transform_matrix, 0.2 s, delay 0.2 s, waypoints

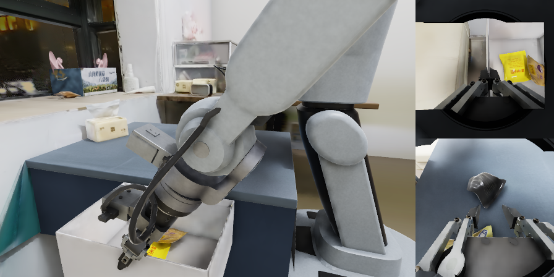R 331 -96 41, 1 70 -71, 100 -1 1, 50. L 365 524 -46, 56 1 -83, 1 -100 0, 3. Camera 132 790 272, 28 -92 -28, -96 -29 0
right matrix: -0.002 1.000 0.012 0.331 0.715 -0.007 0.699 -0.096 0.699 0.010 -0.715 0.041; gripper: 0.050
left matrix: 0.826 0.012 0.563 0.365 0.008 -1.000 0.010 0.524 0.563 -0.003 -0.826 -0.046; gripper: 0.003

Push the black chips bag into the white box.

right matrix: -0.001 1.000 0.008 0.328 0.716 -0.005 0.698 -0.099 0.698 0.007 -0.716 0.036
left matrix: 0.826 0.012 0.563 0.365 0.008 -1.000 0.009 0.524 0.563 -0.003 -0.826 -0.046; gripper: 0.000
